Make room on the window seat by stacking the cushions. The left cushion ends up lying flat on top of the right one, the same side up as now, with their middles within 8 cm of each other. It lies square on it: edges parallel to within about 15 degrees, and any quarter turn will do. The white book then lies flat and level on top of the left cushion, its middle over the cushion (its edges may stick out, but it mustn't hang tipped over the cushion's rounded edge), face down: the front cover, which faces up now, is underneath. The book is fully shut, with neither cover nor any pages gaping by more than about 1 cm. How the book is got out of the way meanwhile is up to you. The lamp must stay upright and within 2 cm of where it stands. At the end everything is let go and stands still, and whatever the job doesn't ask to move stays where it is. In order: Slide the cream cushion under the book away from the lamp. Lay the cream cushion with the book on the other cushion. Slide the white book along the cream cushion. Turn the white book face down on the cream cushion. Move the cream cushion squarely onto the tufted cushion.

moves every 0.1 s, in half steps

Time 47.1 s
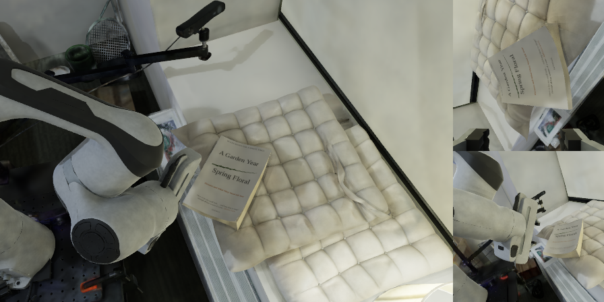C558 R475674332530572563453568444059e370563318

R494478496509506486500
R494478498509506488500
R500480500509504490500
R506480502507502490500
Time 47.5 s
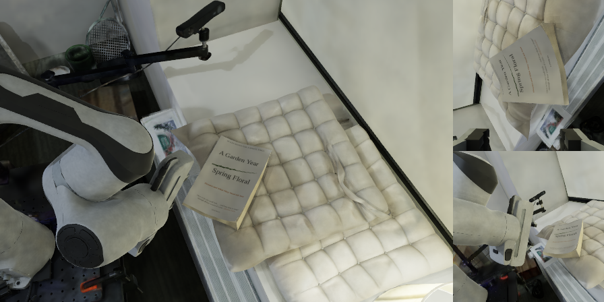C558 R472674331533570563453570446059e367563318

R512480503506500492500
R514480503506500492500
R516480503506500492500
R516480505506500494500
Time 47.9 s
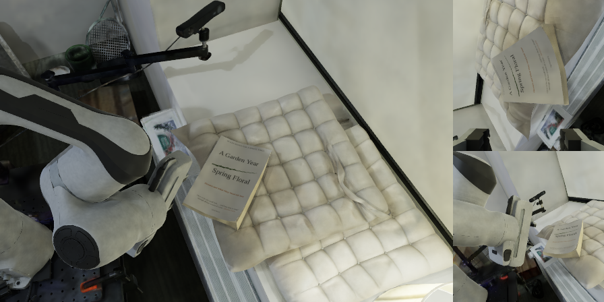C558 R472673331535569563454571447059e366563318

R514482505506500494500
R512486507506500496500
R510490509
R506494508
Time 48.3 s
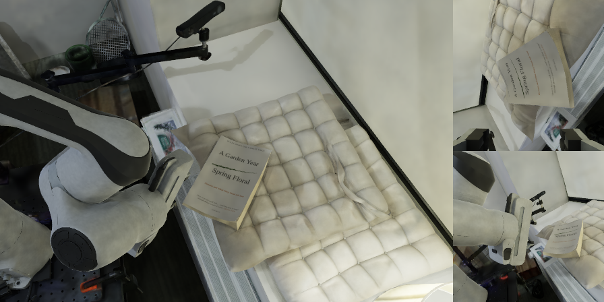C558 R473671331537567564455573449059e365563318

R504498506
R502502504
R500504502
R500504502
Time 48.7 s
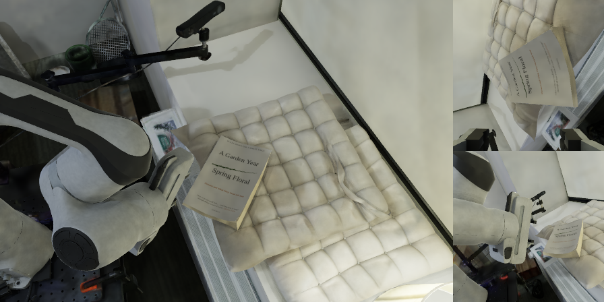C558 R473671332536567565456574449059e365563318

R500504500
R500504500
R500504500
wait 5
R496520498511504489500
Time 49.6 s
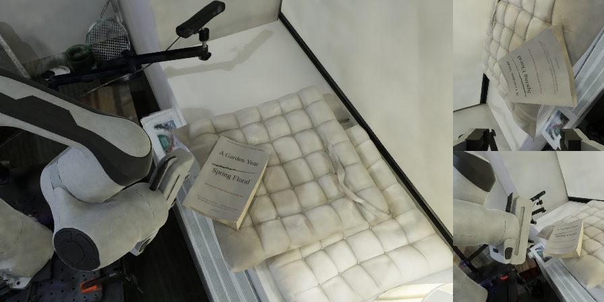C558 R474671332537566565456574450059e366563317

R490542495521508477500
R480566491528510469500
R471580486532510468500
R469584486532510466500
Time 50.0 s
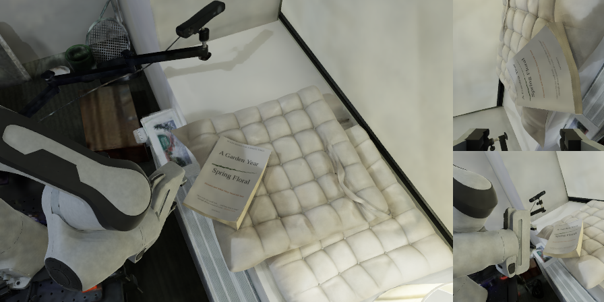C558 R472678332549549572465587464059e374563315

R473582487532512464500
R481584487532514462500
R489586487532516462500
R506588494530516464500
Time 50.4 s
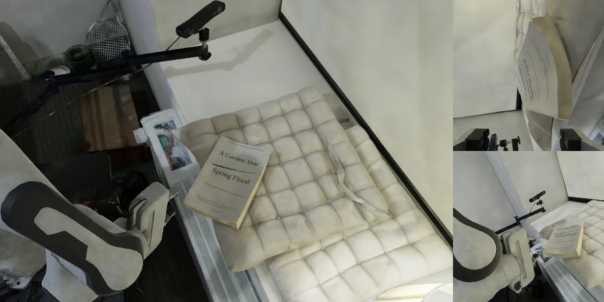C558 R469688331561525575482597483059e393566310

R522592501528518463500
R539576516517512475500
R547562526509506486500
R542540530504500494500
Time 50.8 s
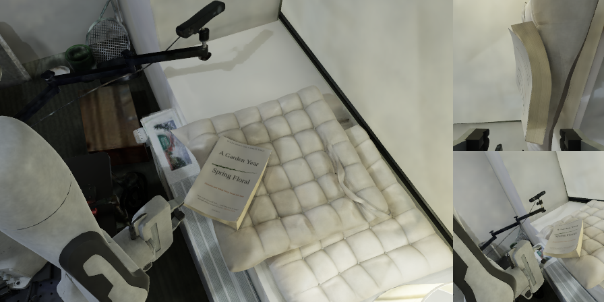C558 R473699332569511571492599492059e414575306

R538518538
R530506538
R524502537
R516502533
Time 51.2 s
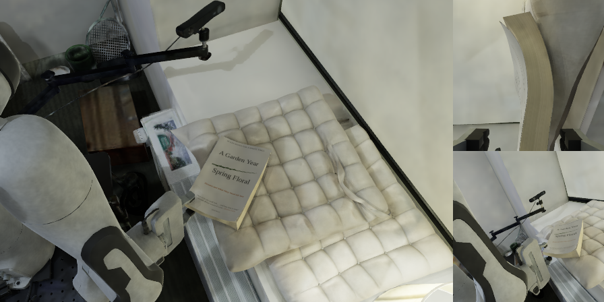C558 R478700336569509572494600493059e419578308

R513504529
R509506524
R509506524
R511508525
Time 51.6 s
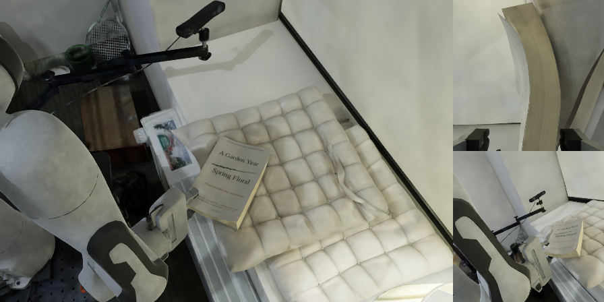C558 R480700338569508572495600493059e420578309

R511508525
R507508522
R501508518
R499506514500498504460
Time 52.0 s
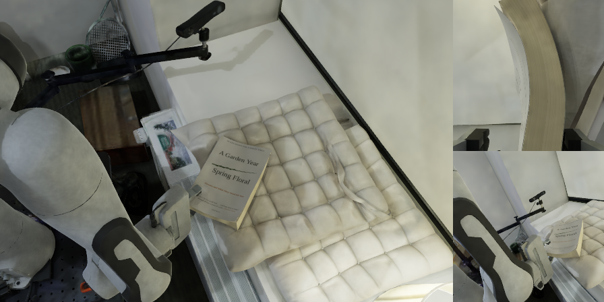C558 R482700340569508572495600494053e421579309

R497506512500498504460
R497504512500498504460
R497504512500498504475
R497502510500498504480
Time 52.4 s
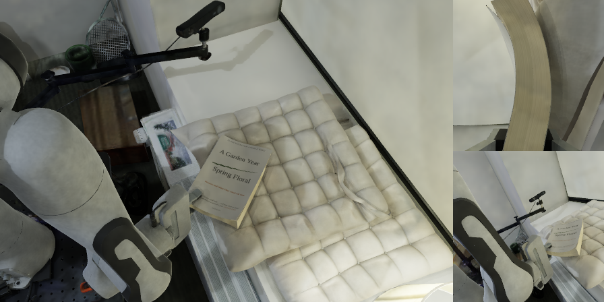C558 R482700340569508572495600494020e421579309

R497502510500498504480
R498502506500498504480
R498502504
hold
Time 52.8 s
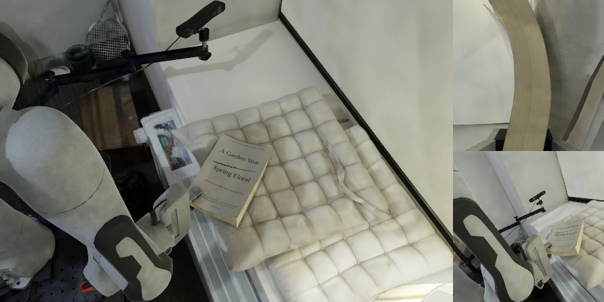C558 R482701341569508572494600494020e421579310

hold
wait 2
R500480498
R500460498
R502428492500510498490
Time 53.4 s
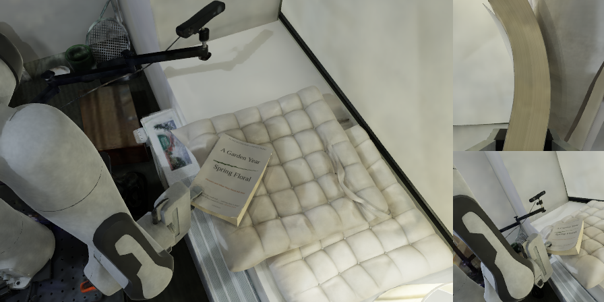C558 R482699342568510572493600493020e419577310

R505398488502520496490
R505370480504534492490
R503350476507540490490
R499336474507544486490
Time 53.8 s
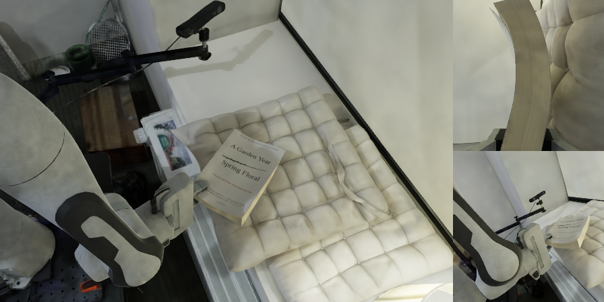C558 R486687339579510561492600494020e405570313

R495330476509546484490
R489368481546534510490
R481408489584522532490
R480444491614514550490
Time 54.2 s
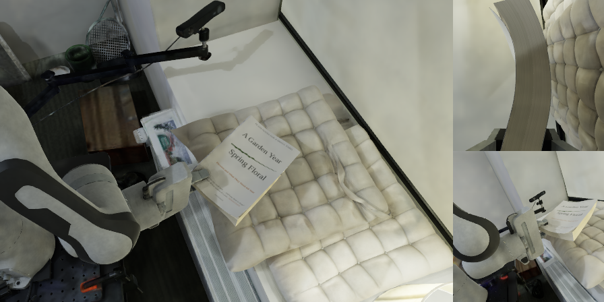C558 R487672338587506549482597519020e386564316

R485468489627512559490
R491476489633510563490
R495476490635510563490
R497474490637510563490
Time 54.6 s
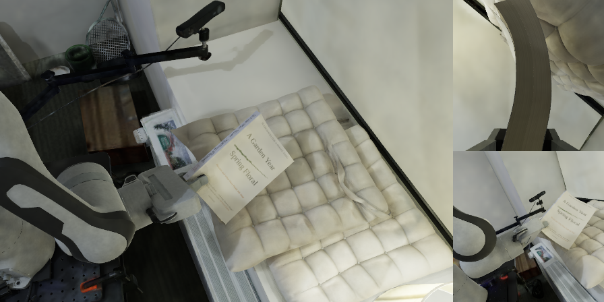C558 R486671338587507548456553572020e383564316

R499474490637510563490
R499474490637510563490
R497474490637510563490
R496474492639510563490
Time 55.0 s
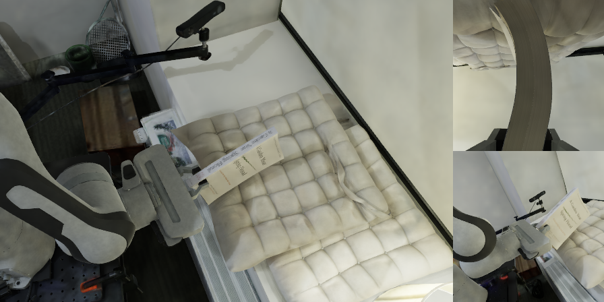C558 R486671338587506548454479586020e383564316

R496474492639510565490
R496474492639510565490
R499474490639510565490
R499474490639510563490
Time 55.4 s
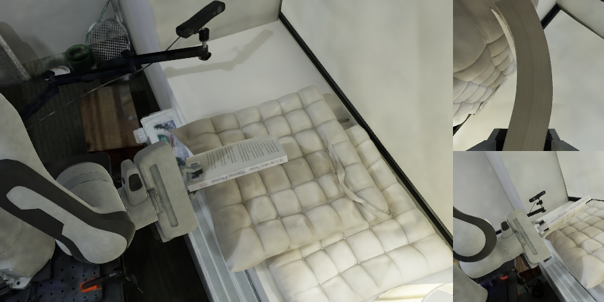C558 R485672338587507548479416550020e384564315

R499472490639510563490
R503502486600508541490
R505532482561506521490
R507548480530504504490
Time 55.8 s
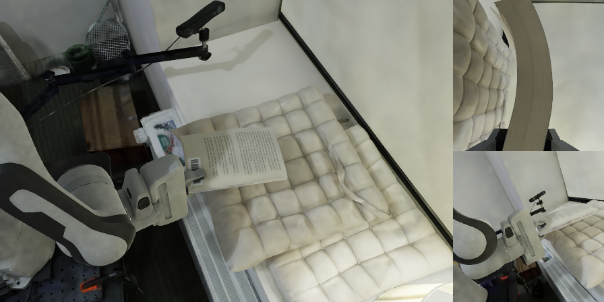C558 R485674337588507548504400508020e387564315

R511568479518502497490
R517578477510502493490
R521572477509502490490
R523570475505502488490
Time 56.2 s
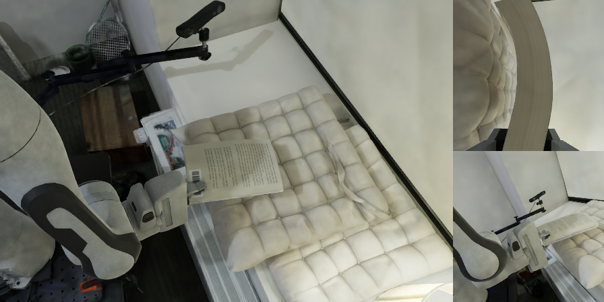C558 R485686337588507547507400502020e402568316

R523562475503500488490
R521552473501502488490e598550509
R519540473501502486490e582546506
R517524477501500486490
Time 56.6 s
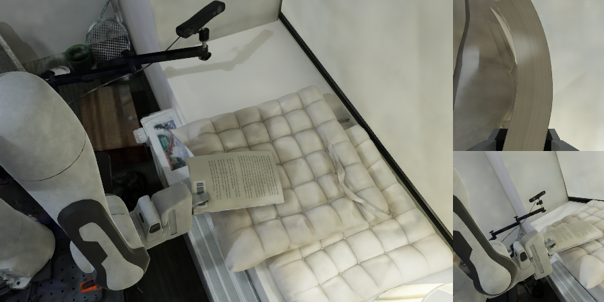C558 R487696335588508547508400501020e415575317

R513516485501500486490
R511510487499498486490
R509510486499500488490
R507506486497500488490
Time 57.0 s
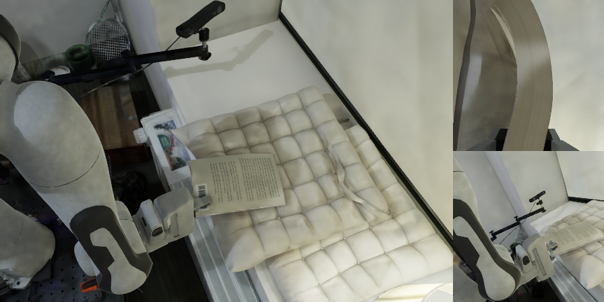C558 R487699335588506547506400500020e419578317

R507510486497500490490
R505512486497500490490
R505516486497500490490
R505518486497500490490
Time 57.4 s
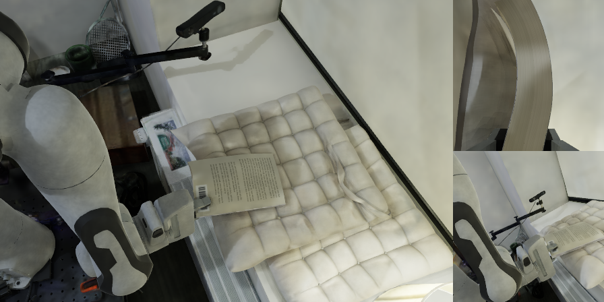C558 R488700335588505547505400499020e421579317

R505514486496500492490e528522491
R505512486494500492490e522518491
R505508486494500492527
R505506488494500492527
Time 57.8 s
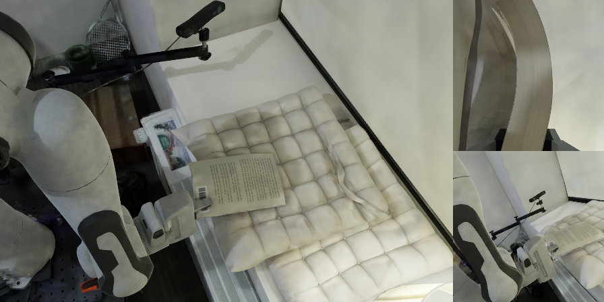C558 R488701334588504547505400500030e423580317

R505506488496500492526
R503502486496500492506
R503498486498500494500
R503498486
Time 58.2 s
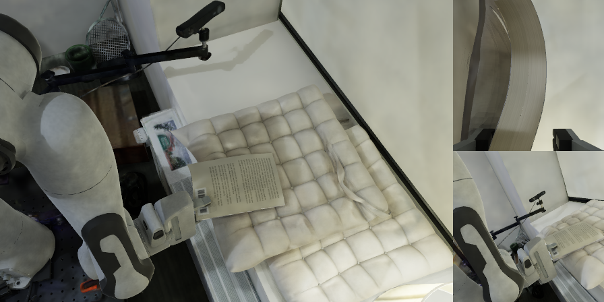C558 R488702334588504547503400501047e424581317

R505498488
R504498492
R502498496
hold
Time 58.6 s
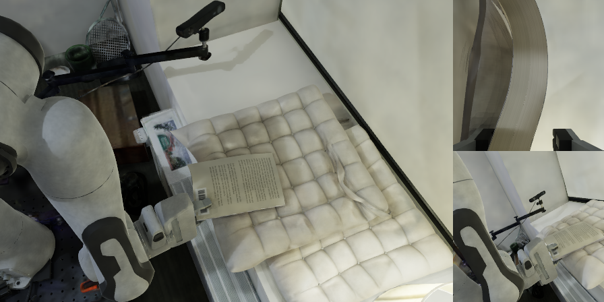C558 R488702333588502547502400501047e425581316

hold
hold
hold
hold
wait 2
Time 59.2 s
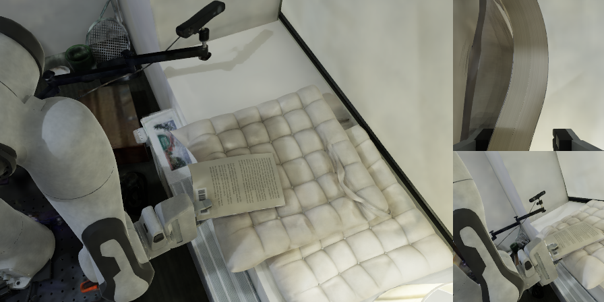C558 R488702332588502547502400501047e425581316

hold
R498498504
R474498491
R451498479
R436498467
R426498460
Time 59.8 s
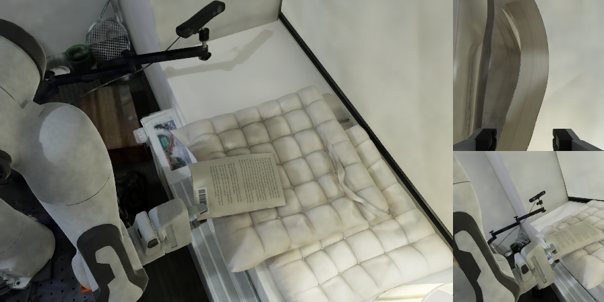C558 R484702329588503548503400502047e425582314

R445506445500504500509
R468514432500508500509
R496524422498510500519
R512530421498510502513
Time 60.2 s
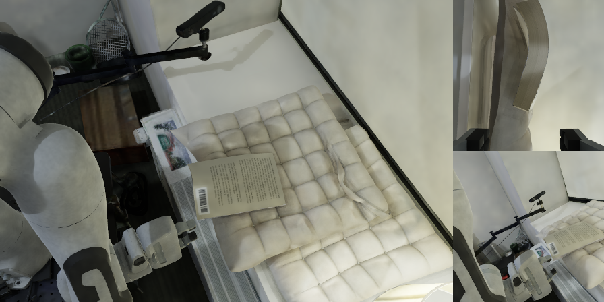C558 R480704319590504544503400502062e426583310

R519530437500508502509e526528463
R525530447500506502512e526528465
R526528455502506502512
R526526463502504502508
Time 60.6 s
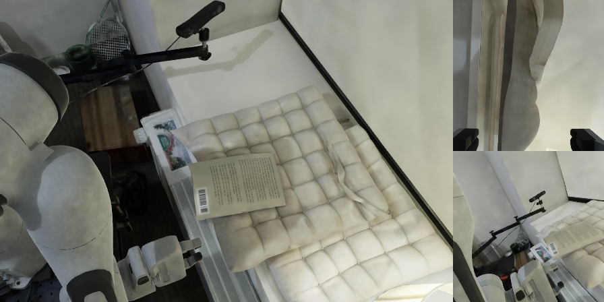C558 R484707309591505540503400504076e429586307

R524524471504504504500
R517520483504502504500
R516516495504502504500
R516512503
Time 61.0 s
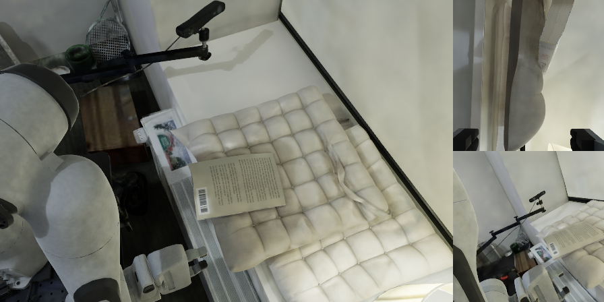C558 R486709306592505539503400505076e431588305

R520508507
R522508509504502504500
R521508511504502504500
R523510511504502506500
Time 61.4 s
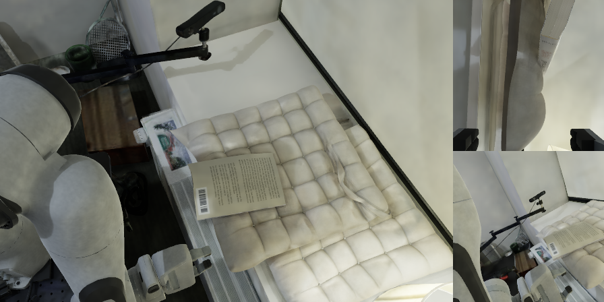C558 R489709306591504540503400504076e432589305

R518510509504504506500
R514510507504504506500
R508510506504504506500
R506510506504504506500
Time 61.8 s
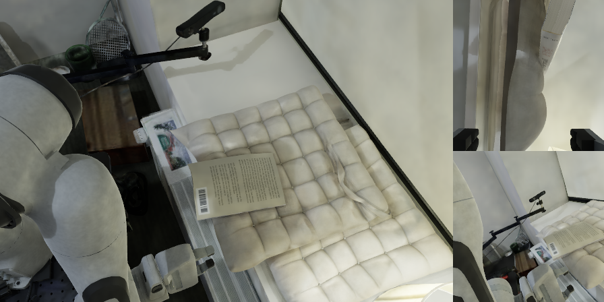C558 R490709307591504541503400504076e432589306

R506510506504504506500
R506508506502504506500
R504506504
R502502502
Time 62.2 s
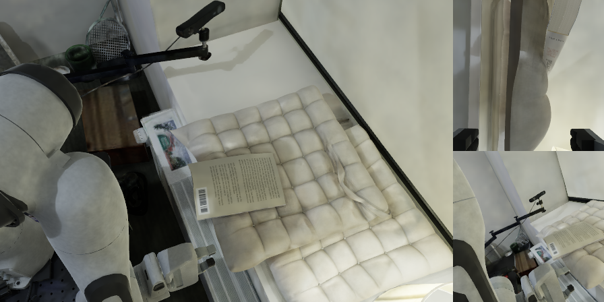C558 R491711308592506540505400503076e432589306

hold
hold
R500496496
R500496498
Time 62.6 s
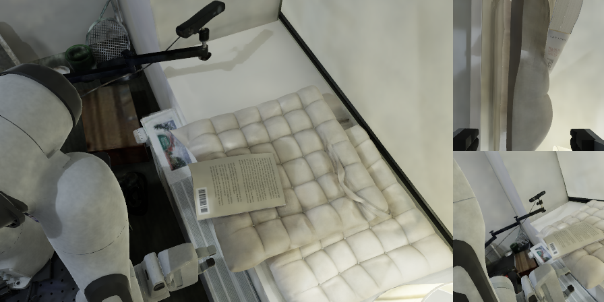C558 R491711307592506539506400503076e432589306

R500496500
R500496502
R500496502
R500496502
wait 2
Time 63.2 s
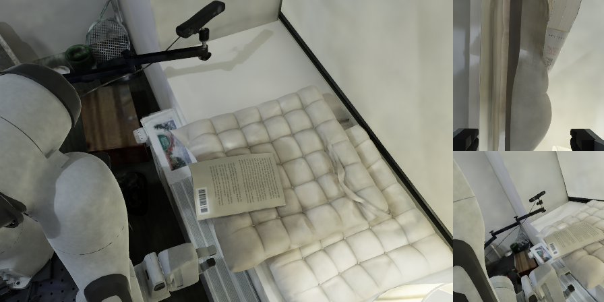C558 R491711307592506539505400503076e432589306

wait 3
R518500509
R537502516
R537502516
R545502518
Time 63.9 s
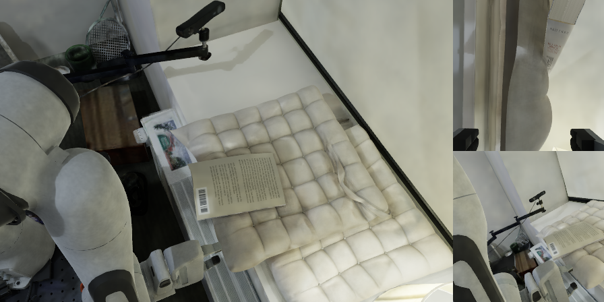C558 R494710309592506539505400503076e432589306

R545504518502498498500
R545506518
R535508514
R531512514
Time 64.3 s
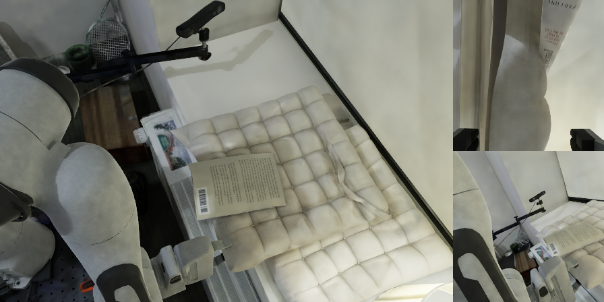C558 R499709311592505539504400502076e432589307

R527514513
R527516513
R525518513
R525518513
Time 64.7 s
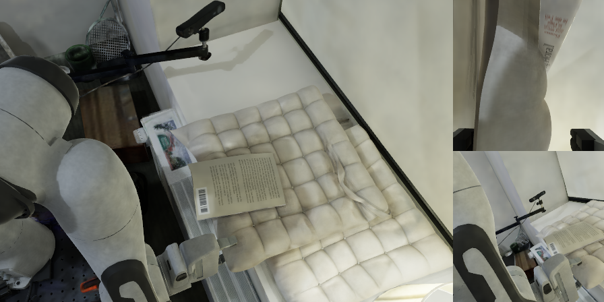C558 R502709312592504539504400502076e432589308

R525520513
R523520511
R519520511
R516520509
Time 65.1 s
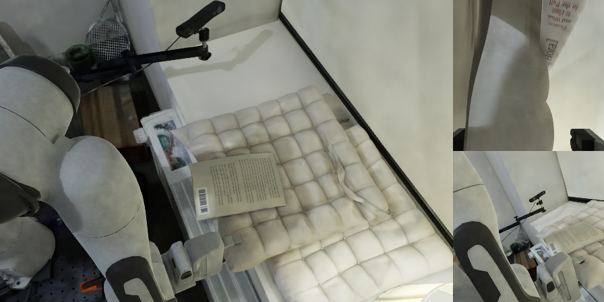C558 R505709313592505539504400502076e433590308

R510520507500500502460e514514501
R508518506500500502460e512514501
R508514504500500500460
R510510505502498498460
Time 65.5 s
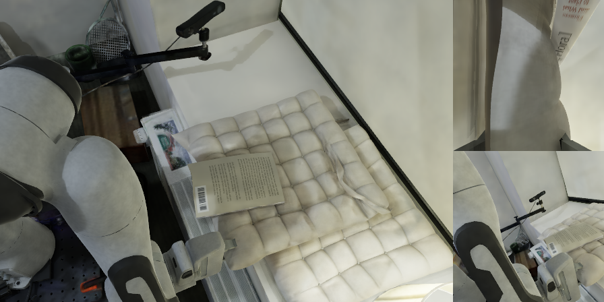C558 R504711313592507539506400503033e433590309

R510506503502498496467
R508504504502498496467
R506502504502500496468
R504500504
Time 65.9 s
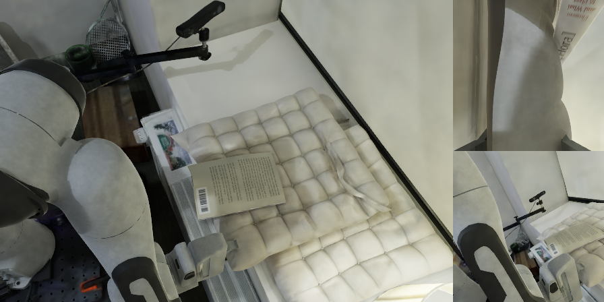C558 R506712313592506539506400503032e434591308

R500498506
R500496506
R500494506
R500494506
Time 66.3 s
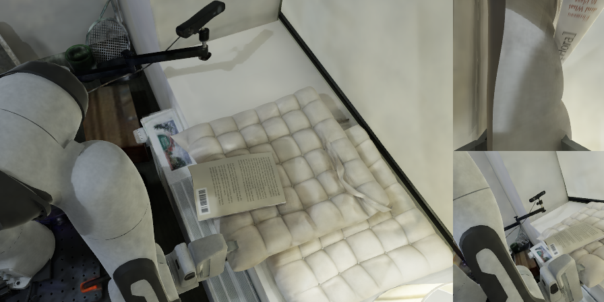C558 R506712313592506539505400502032e435592308

R500494506
R500494506
R500494506
R500480506506498496490
R500466506514498495490
R500454504520498491490
R500442502527498489490
R519444479526500491490
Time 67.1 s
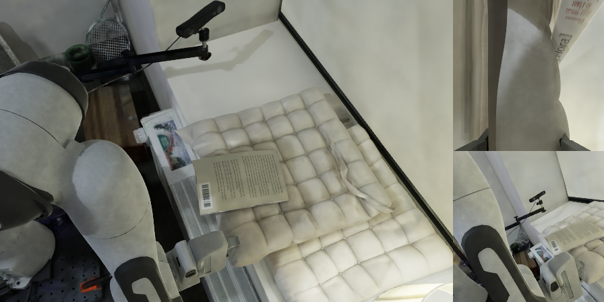C558 R507710315592502540503400498032e435592308

R536446454524502493490
R556450431520504495490
R570454420516504495490e492500458
R558462433514500497490e492498460
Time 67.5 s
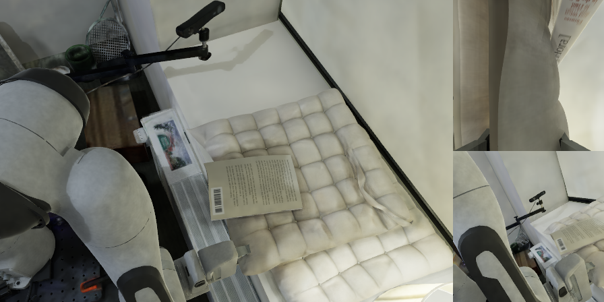C558 R513707308593498537500400495032e435593305

R559468435512500499490
R563472435514500501490
R553472451514498501490
R557472447512498501490
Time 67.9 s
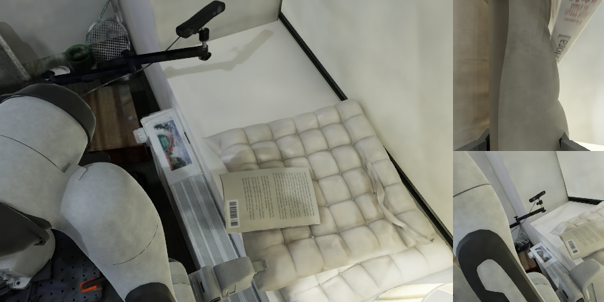C558 R521707301593498536500400494032e436595301

R557470447512498501490e496506464
R553470447512498501490e492504462
R549476444508500500490
R543482446506502502490
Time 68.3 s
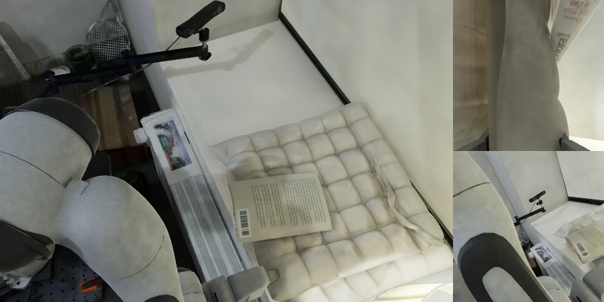C558 R528707296593498536500400494032e437598298

R534484456
R524490469502500504490
R515494479498500506490e491496480
R509498480496500508490e489494479
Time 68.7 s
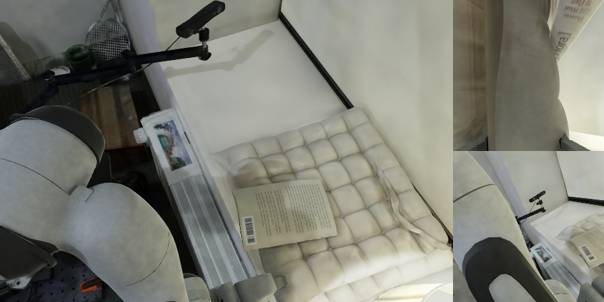C558 R531709293593500536501400496032e438600296

R507494482496500506490
R505492484494500504490
R503498484492500504490
R503504484488500505490
